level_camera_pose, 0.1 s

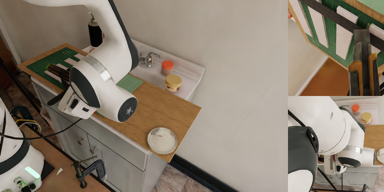R -247 431 524, -67 27 69, -46 58 -67, 31. Camera 533, 5 70 72, 100 -7 0
R438608381433527569454558433031

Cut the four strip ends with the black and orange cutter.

R438608381433528569454558432012
